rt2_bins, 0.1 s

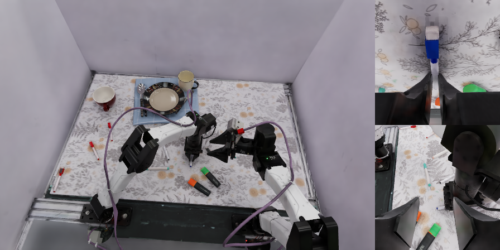R 233 -96 212, 15 98 -14, 98 -17 -8, 48. L 266 -26 15, -2 2 -100, -5 -100 -2, 8. Camera -132 -20 943, 53 2 -85, 7 -100 1

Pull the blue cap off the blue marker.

0 128 128 128 128 128 128 120 127 129 138 117 116 115 255
